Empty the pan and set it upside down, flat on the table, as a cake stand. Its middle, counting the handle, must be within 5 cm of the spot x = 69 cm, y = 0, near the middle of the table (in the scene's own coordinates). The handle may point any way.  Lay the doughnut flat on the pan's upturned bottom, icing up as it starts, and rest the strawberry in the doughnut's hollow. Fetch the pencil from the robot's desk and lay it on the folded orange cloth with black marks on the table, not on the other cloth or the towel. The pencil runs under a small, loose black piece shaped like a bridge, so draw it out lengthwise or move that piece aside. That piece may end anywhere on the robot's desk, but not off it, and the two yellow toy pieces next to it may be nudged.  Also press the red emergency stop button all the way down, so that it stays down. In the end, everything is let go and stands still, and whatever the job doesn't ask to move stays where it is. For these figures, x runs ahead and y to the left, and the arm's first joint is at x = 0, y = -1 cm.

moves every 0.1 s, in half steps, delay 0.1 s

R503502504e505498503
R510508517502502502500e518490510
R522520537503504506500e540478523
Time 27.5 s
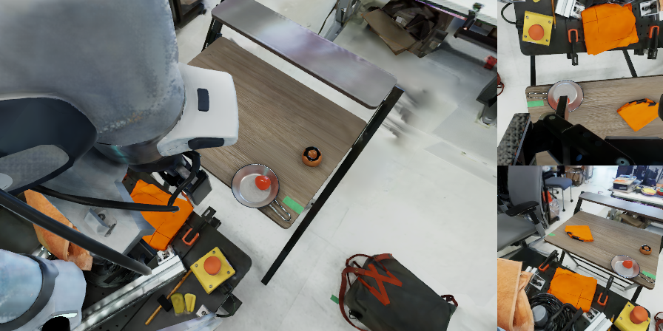C563 R471602299489598517423481561088e375529231

R535534564505506509500e567464541
R549552590506510513500e596452563
R564570608504514516500e623446585
R578588618503518518500e643446609
R589606625499522518500e657454633
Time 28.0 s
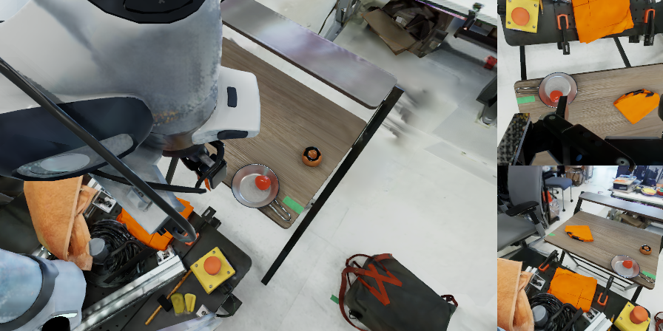C563 R476610310486597521426475563088e383525238

R597626625494526517500e664466656
R601646623490530514500e663484677
R601666615485532508500e655506694
R600680603480532503500e642528704
R597690587478532499500e629550706
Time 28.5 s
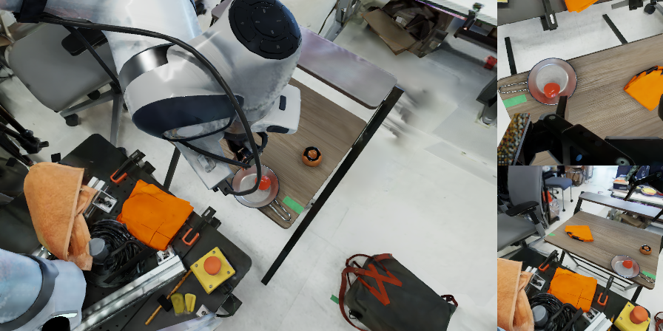C563 R491638332482596521441472576088e410521265

R591694570475532496500e610570704
R589690554474530490500e589586697
R586678538473526484500e567596684
R580662523473522482500e550600667
R572640512477520479500e535600644
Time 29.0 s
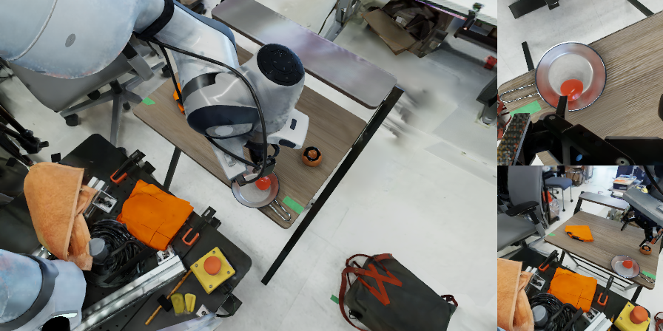C563 R502673341489599510454486588088e426532296

R566616507479516481500e521590620
R555588504483512482500e511576593
R545556506490510485500e505556564
R535528507495506491500e502536540
R525508508497506494500
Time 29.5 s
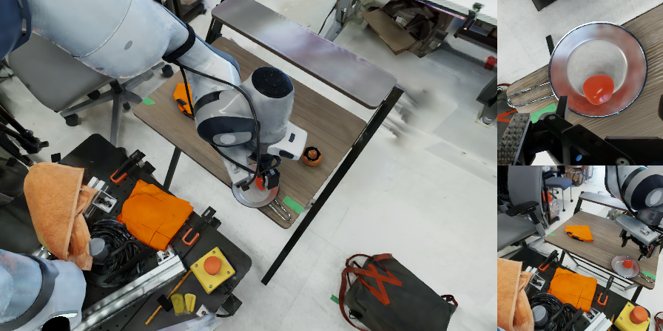C563 R509690340498600500458499591088e429544312

R520498509499504496500
R516496510
R512498510
R509498509
R507500507
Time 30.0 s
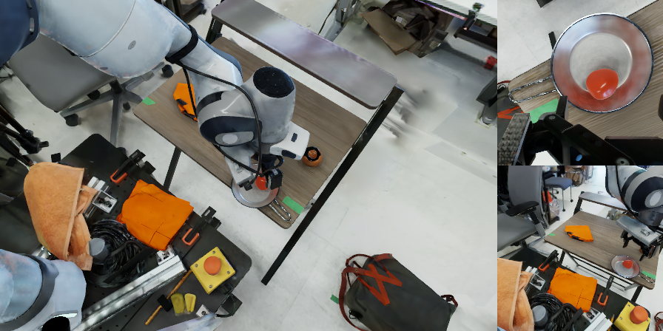C563 R511690340499600500459500591088e430545314

R505502505
hold
hold
hold
hold
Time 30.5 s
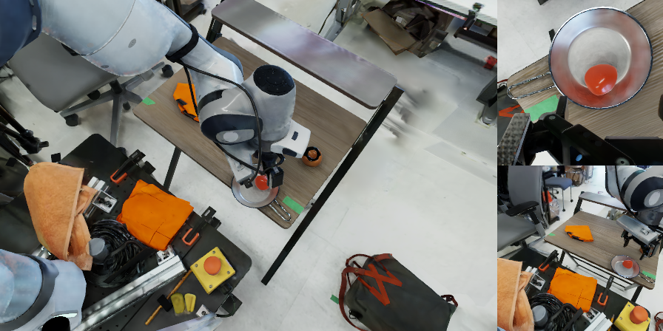C563 R512690341500600499460501592088e429546315

R498498498
R496498499
R496498501
R496498501
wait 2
R500510500502502500476
R502522498502502500476
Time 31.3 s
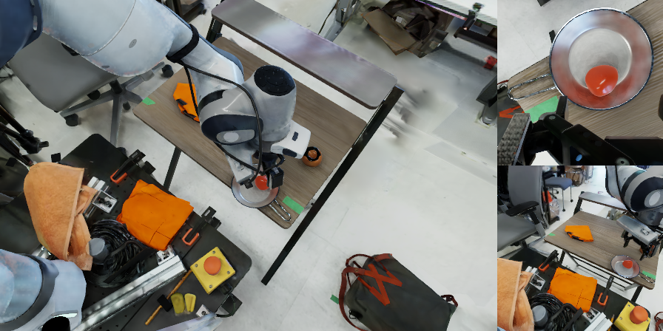C563 R511690341500600499460500592085e430547316

R504548497500504500478
R505570495500504500488
R510582497
R516584496
R520576497
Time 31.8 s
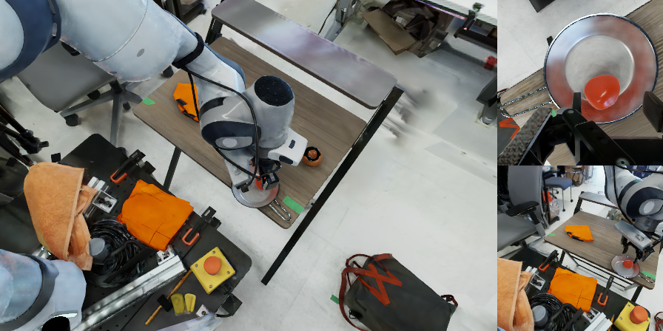C563 R510699340497600499465500594063e432551318

R520568499501496494500
R518550501503494493500
R517538504503494495500
R515524504503494495500
R515514504503494495500
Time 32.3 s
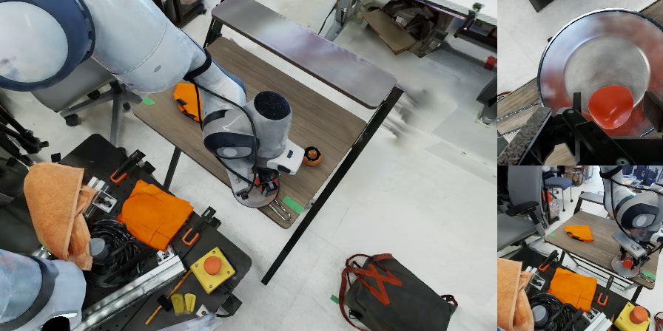C563 R510708340498600498465501594063e435557321

R514508502503494495500
R512508502503494495500
R512508500503494495500
R510508499
R506506499
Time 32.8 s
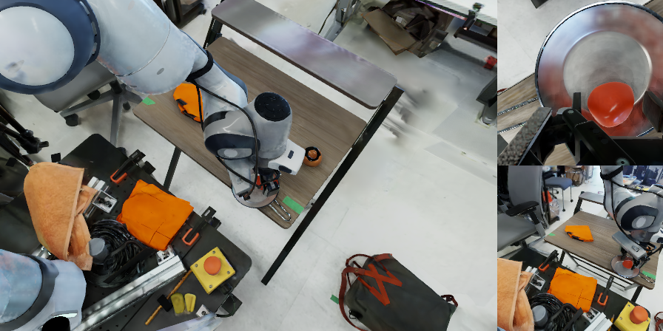C563 R512708340499600499463500593063e436558321

R504502499
hold
hold
hold
hold
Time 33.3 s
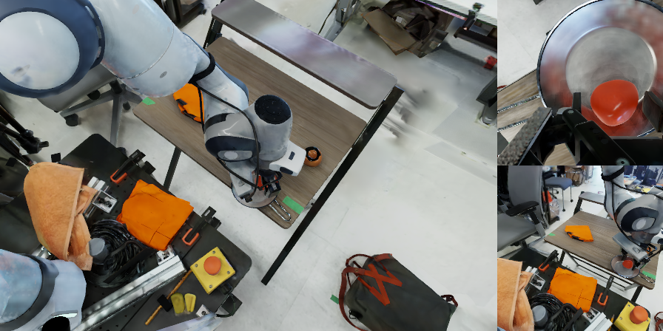C563 R512709340500600500462500593063e437558320

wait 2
R498500498500500500460
R498500498500500500460
R498500498500500500460
R498500498500500500460
R498500498500500500460
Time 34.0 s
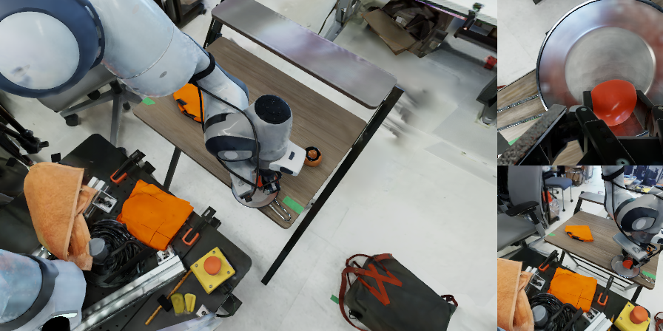C563 R512709340500600500463500593045e437558320

R498500498500500500460
R498486498500500500460
R500474498
R509452505498504500490
R518428510498506500490
R538416523498514502490
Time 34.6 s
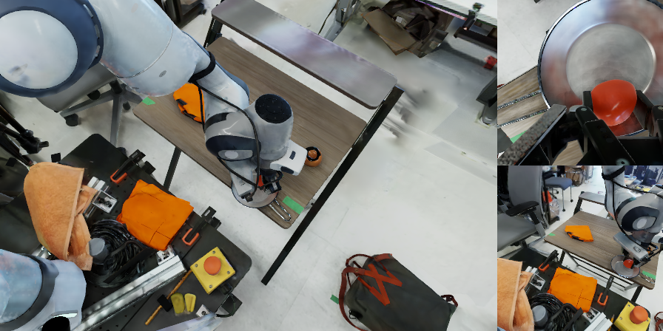C563 R514706341502600500463500593045e437557320

R552414535499520504490
R578424549499530504490
R599436556497536505490
R623450565495542505490
R642464571491546505490
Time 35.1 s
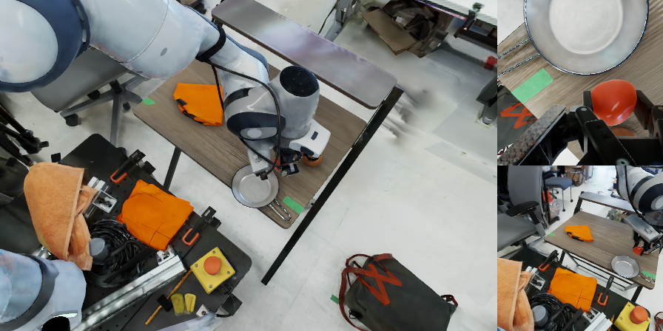C563 R528691351501600505478496597045e438558320

R643480564489544506490
R640490559488542504490
R609500541486532502490
R583504526486524502490
R550506511486516502490
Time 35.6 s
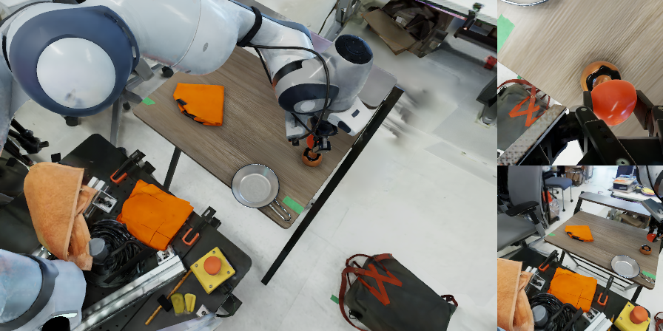C563 R549687363500600505500495600045e446571321

R531502502488510502490
R517498493488508502490
R510494488488506502490
R508492487488506502490
R506490485488506504490
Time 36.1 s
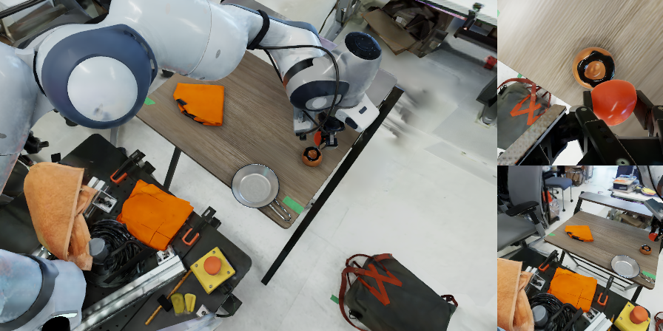C563 R552688365501600503502497600045e449577321

R504492487492506503490
R505496491494504501490
R503500495
hold
hold
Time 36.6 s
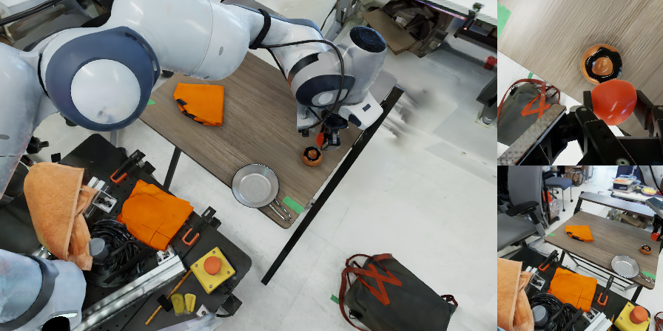C563 R553687363500600499504501600045e450578321

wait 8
R494510499
R492520499
R488542498
R484562498
R484570500
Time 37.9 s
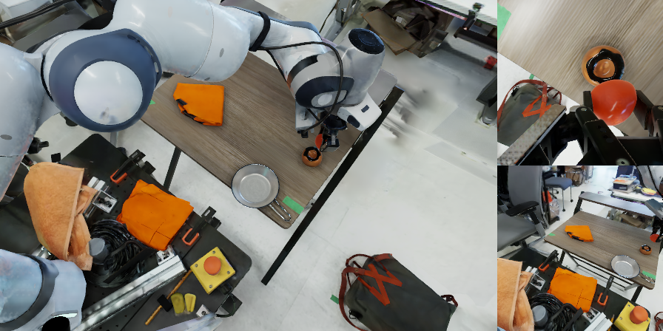C563 R552691362499600498504502600045e450579322

R486570502
R492558503506502497490
R495546505506502497490
R499534508508502497490
R501526510508502497490
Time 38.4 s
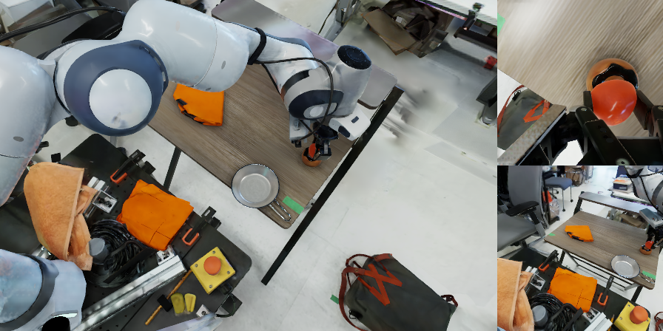C563 R550700361499600496503504600045e451584323

R501518510510502499490
R501514510510502499490
R502512512510502499490
R503510510508502499490
R503510510508502499490
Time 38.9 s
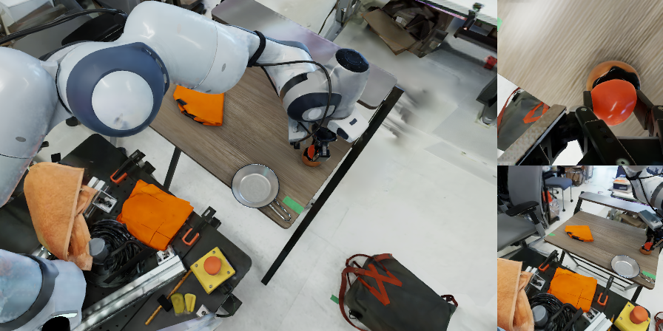C563 R550701361499600496504504600045e451584323

R503510510508502499490
R503510508508502499490
R503508504
R500504500
hold
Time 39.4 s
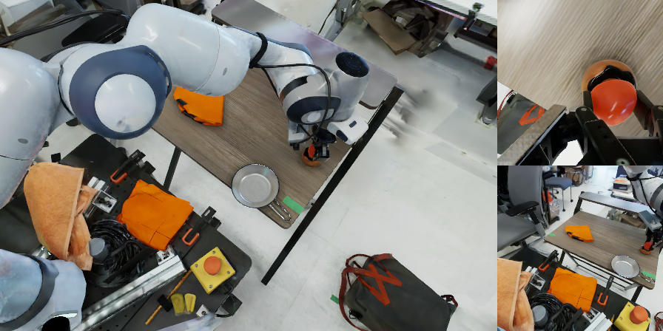C563 R551702363499600500506500600045e451585322

R496502499
R496502499
R496502499
R496502499
R496502499
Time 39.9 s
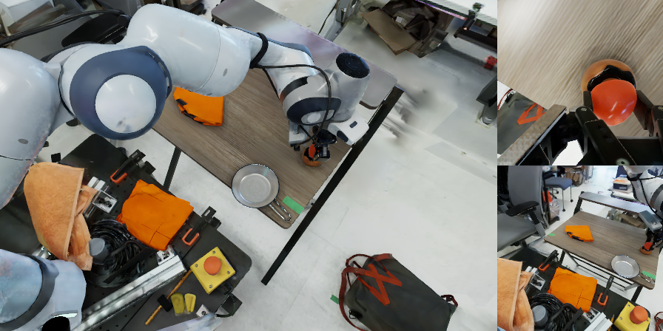C563 R551702363500600500505500600045e451585322

R496502499
R496502499
R496502499
R496502499500500500514
R494500499498500500511
R496488499498500500511
R500470500498500500505
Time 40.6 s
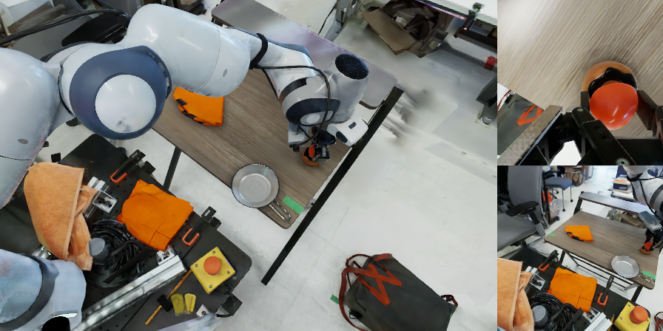C563 R550704362499600500505500600056e451584322

R504436501
R505410503
R473404496482498499500
R442406488466498501500
R390432481440500503500
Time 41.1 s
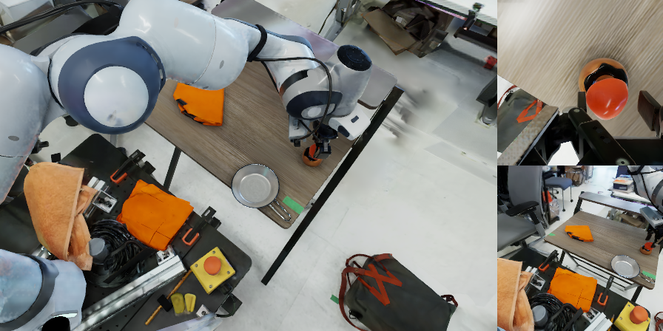C563 R548695363499600497503503600055e447581324

R353454479421504501500
R341484474411504499500
R348502471408504495500
R380518467416504490500
R412524466423504487500
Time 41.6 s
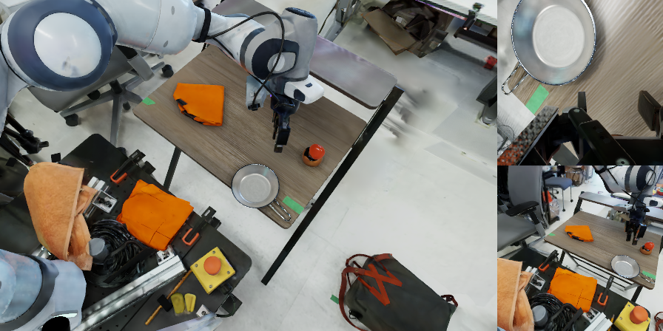C563 R515695362492588453499547588055e432581334

R456516474439502486500
R488504484453502484500
R515486492469502484500
R526472498480502485500
R529466502486502486500
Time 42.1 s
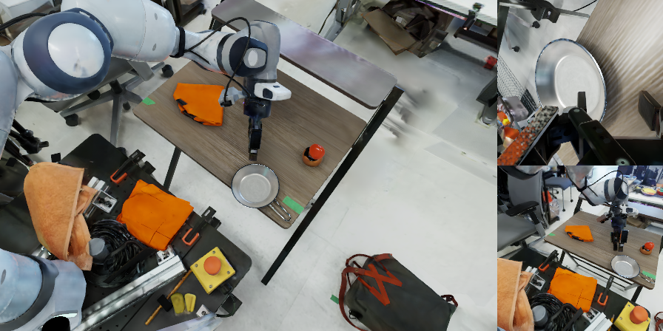C563 R505702358493575435498566576055e426592339

R527462504488504486500
R525466504488504488500
R525468504488502488500
R521476507490502489500
R516484512495500493500
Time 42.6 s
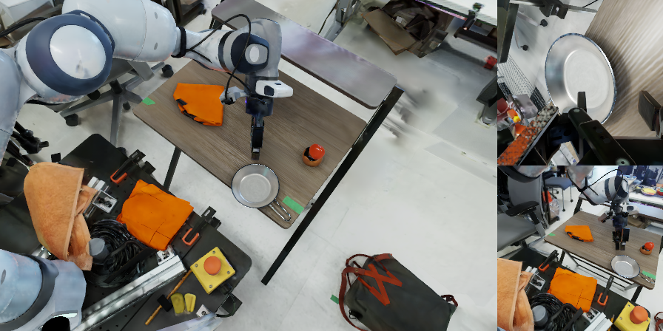C563 R507699357495573432501568573055e427593339

R510492513
R505496509
R501498506
hold
hold
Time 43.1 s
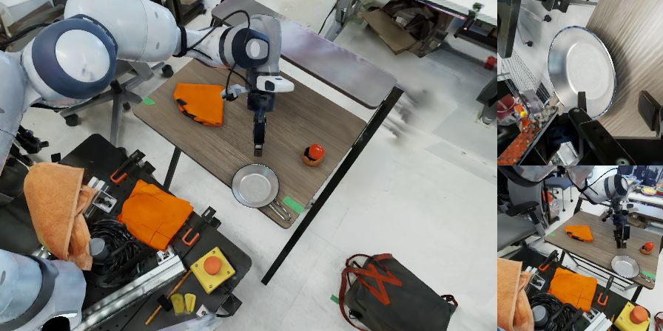C563 R508698358497572430503570572055e428595338

hold
hold
R498504498500500500463
R497510496500500500463
R499520494500500500466
R499532492500500500476
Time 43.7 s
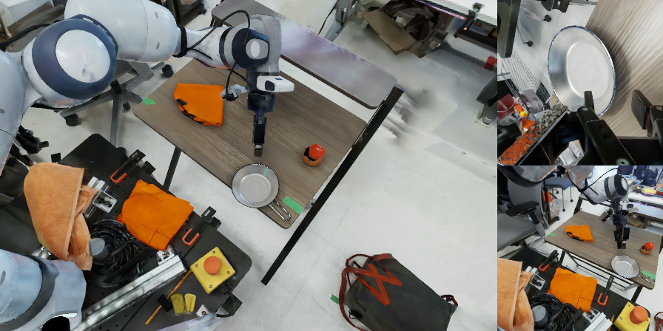C563 R508698358497571430503570571038e428595338

R501538490502500500485
R501542492502500500494
R501540492
R501538492
R501534492506500501500
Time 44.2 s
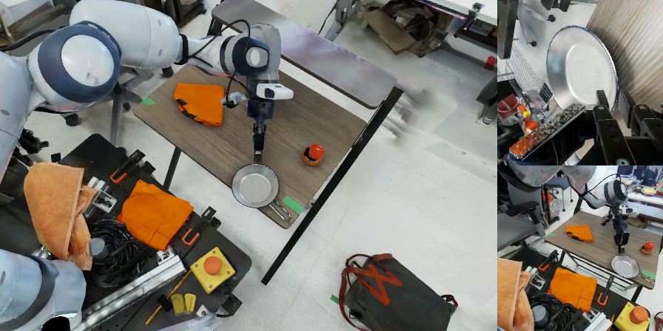C563 R509703355497569428503572569019e428598338

R499530490508500501500
R496526488508500501500
R494522487508500501500
R490518489508500501500
R488516490508500501500
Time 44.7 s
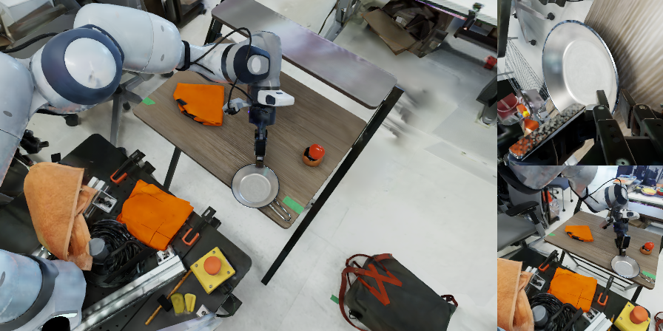C563 R510706352497570428504572569019e428599338

R487512496507500503500
R484508498507500503500
R484506502507500503500
R484506502508500503500
R484506502508500503500
R484506502508500503500
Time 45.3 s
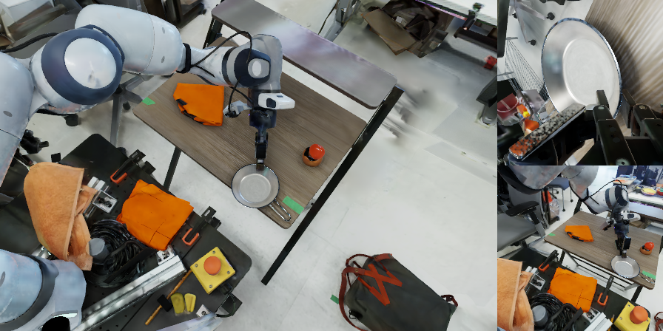C563 R510707351498570428504572570019e428598339

R482504503507500503500
R484500498
R489500495
R495500493
R499502494
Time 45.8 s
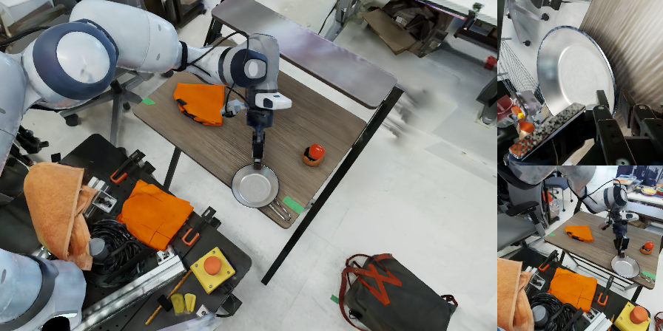C563 R508707352497572430504570572019e426596339

R503502495
hold
R504502501
R503502504
R503502504
R503502504
R503502504
R505502503
R505502503
R503502504500500500481
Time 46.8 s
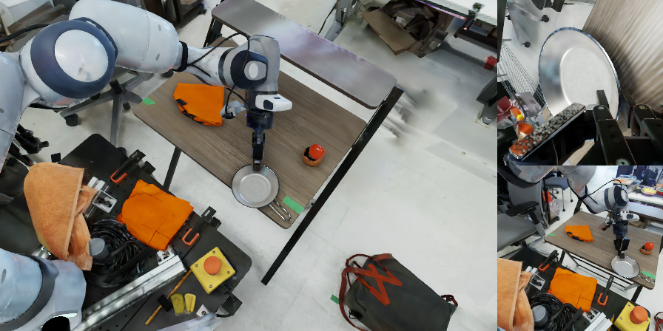C563 R508707351497572431503569572019e426596339

R502502502500500500481
R502502500500500500484
R502502500498500500493
R502502500498500500495
R502502500498500500495
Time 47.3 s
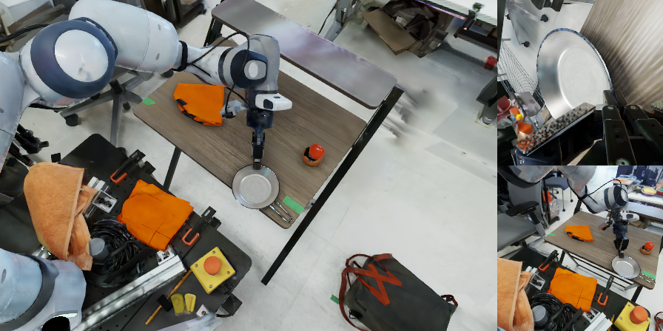C563 R508707351497572431503569572005e426596339

R502494498496500501495
R502484498
R500464502
R499442506498498500495
R492410529524494501495
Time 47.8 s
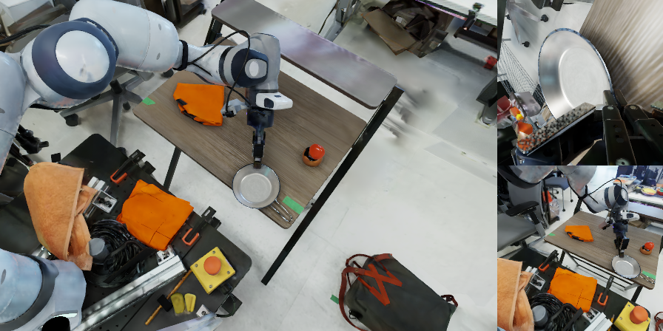C563 R508706352497572431503569572004e426592339

R485382549551488501495
R470364561573486502495
R449356554585486504495
R433364540590486507495
R423378527590484509495
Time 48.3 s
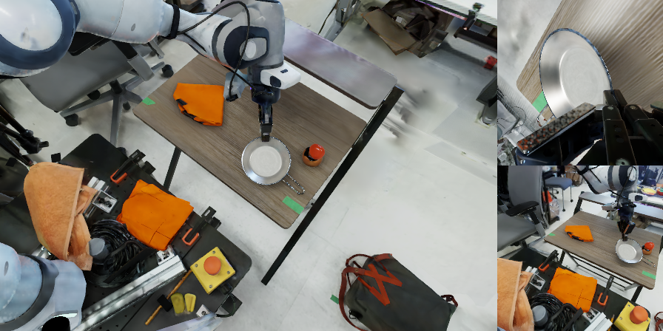C563 R513686369505594466496534594004e421570333

R420398518590484509495
R418412518592482509495
R422428517592480507495
R430436516592480505495
R441452509583482502495
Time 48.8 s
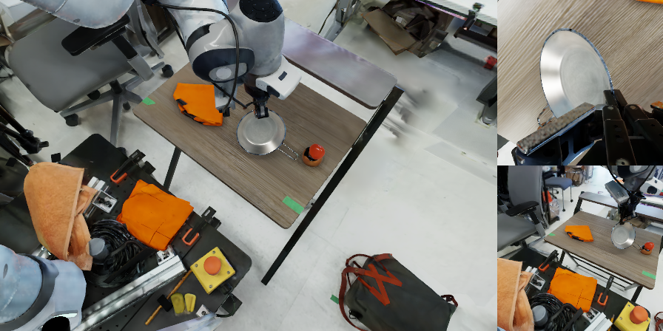C563 R507671379502597526485474596004e421544316

R453464497563486499495
R460476500562486497495
R460494506562484497495
R460502506552486497495
R463514507560484497495
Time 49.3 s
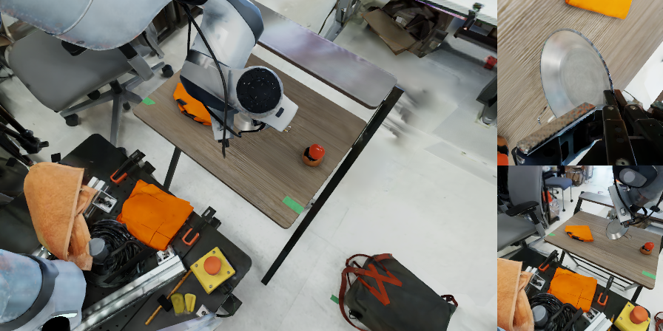C563 R504666383498576566478436574004e430538305

R466532515568484498495
R467554523579482499495
R473588520579482499495
R477612522579484499495
R485606520557488500495
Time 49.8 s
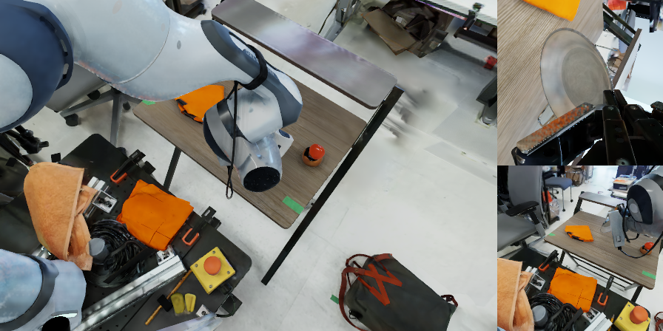C563 R500672387490534593472409530004e443548305

R489592520534492499495
R489564520516494500495
R485534520506496501495
R482514517
R481506509
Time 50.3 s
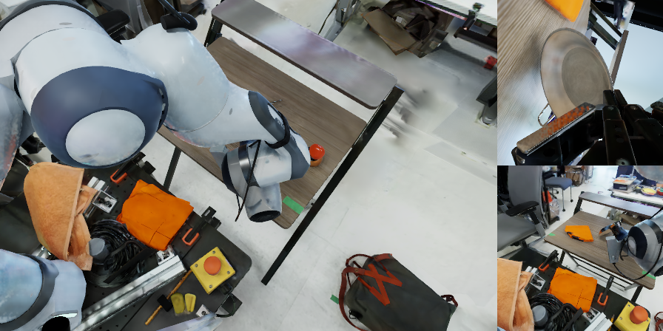C563 R501684389488520597470406516004e455564308

R480506503
R478510499
R477510497
R481508497
R485506496
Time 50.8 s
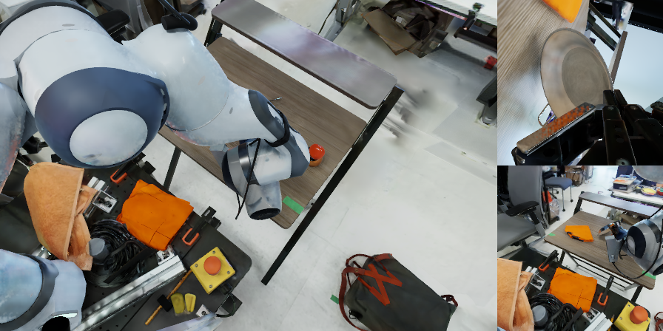C563 R500684390487519597471406515004e455565308

R490500497
R493500497
R495500497
R497500496
R499500496
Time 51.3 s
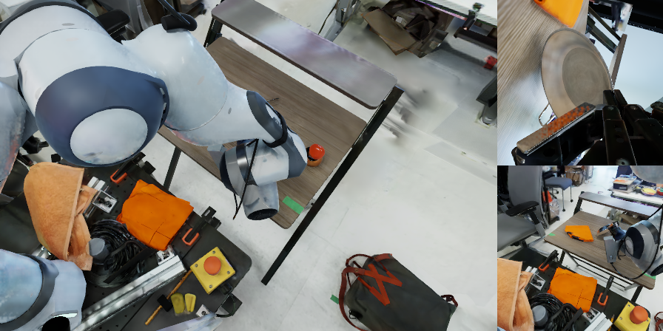C563 R498685390487519597471405515004e455565309

R499500496
R499500496
hold
hold
hold
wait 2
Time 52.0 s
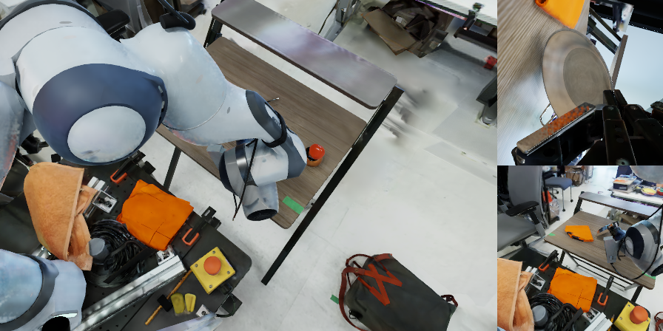C563 R498685389487520597471405515004e455565309

hold
R500498502500500498535
R500498502500500498535
R500498500500500498534
R500500500500500498524
R503500492494506503516
